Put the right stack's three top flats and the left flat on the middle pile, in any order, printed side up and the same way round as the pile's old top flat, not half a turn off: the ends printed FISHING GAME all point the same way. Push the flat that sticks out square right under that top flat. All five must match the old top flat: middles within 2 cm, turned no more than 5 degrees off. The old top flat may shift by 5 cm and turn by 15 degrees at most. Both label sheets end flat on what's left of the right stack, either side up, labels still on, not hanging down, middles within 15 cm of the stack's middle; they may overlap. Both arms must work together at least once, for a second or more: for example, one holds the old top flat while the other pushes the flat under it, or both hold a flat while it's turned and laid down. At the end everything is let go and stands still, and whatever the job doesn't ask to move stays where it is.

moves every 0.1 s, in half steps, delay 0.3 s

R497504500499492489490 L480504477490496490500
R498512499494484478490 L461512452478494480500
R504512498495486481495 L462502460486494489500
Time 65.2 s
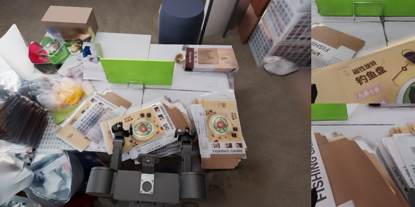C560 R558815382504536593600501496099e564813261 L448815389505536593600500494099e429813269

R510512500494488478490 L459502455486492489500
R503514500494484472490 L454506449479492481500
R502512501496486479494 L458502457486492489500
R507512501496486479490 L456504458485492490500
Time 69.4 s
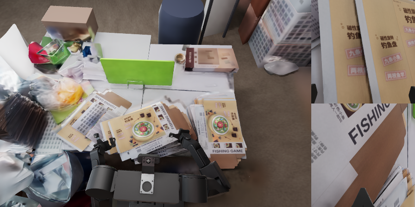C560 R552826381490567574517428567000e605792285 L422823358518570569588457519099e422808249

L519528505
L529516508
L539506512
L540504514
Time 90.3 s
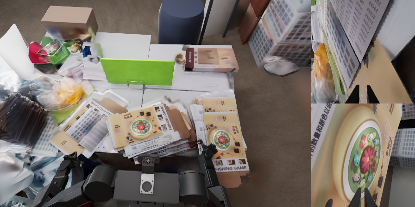C560 R613830354562548563544413523003e603792248 L360843342508549587497587451009e366760253

R452512457500500503507 L541500476509490495509
R457498451507502495507 L538490477517486501509
R441512429504504495500 L560500463517484498505
R451524446 L544508466508490496500
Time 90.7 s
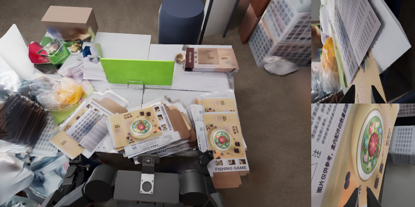C560 R607831344566542562538410521010e599792240 L368843337498541591500591459018e371765245

R454514454500502503507 L539500472510490497509
R458500450507504495507 L541492474516486502509
R444512428502504497505 L555500462517482498506
R452522447 L537506468508488496500
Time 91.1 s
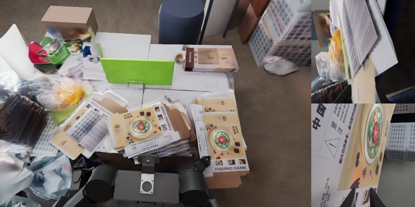C560 R601831334569537562533407518016e593792232 L375843332489532594503595469026e378771238

R460514454500504500507 L515500487
R461502449505504494507 L500490500
R450520431501506498500 L499490502
R460526441 L499490502
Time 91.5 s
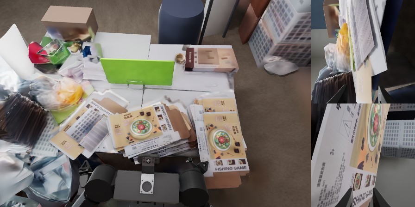C560 R596831324572531562527405515023e588791225 L382845327480524595505597477032e385776232

R469518458497504500507 L499490502
R473508463500504497507 L497492500
R471516459 L497494500
R471518462498504503500 L497496500
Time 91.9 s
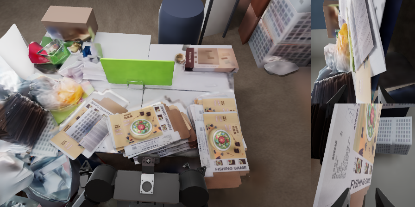C560 R590832315575525561523403512029e582790218 L383844327480524595506597477032e385776232

R477510472500502500500
R478510476
R480512477499504502500
R480510480
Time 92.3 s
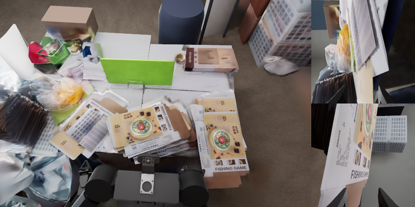C560 R588832310576523561520403511033e579789215 L382844327480524595505597477032e385776232

R479512478
R480510477499502502500
R484510482
R486512489
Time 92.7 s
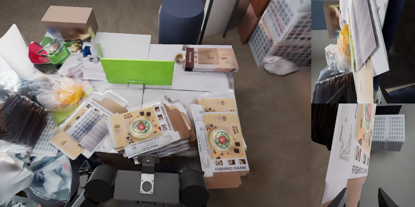C560 R586832307577520560518402509033e577789214 L382843327480524595505597477032e385776232

R488508493
R488506493
R488506493
R488506493
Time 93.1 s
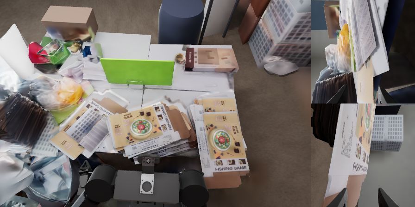C560 R585832305577520560517402510033e576789213 L382843327480524595505597477032e385776232

R489506494
R495504496
hold
hold
hold
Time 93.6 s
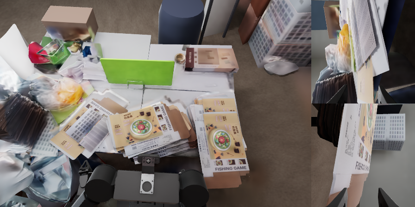C560 R584833305578521560519402510033e574789213 L382843327480524595505597477032e385776232

R497522513510502487500
R499544527520504475500
R508568539515506474500
R523560538511506476500
R526536518504504485500
R530520516498502493500
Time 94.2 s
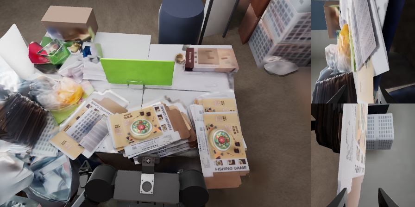C560 R582836306579510561511401501033e571793215 L382843327480524595505597477032e385776232

R532504520
R539500525
R537494527
R532492520
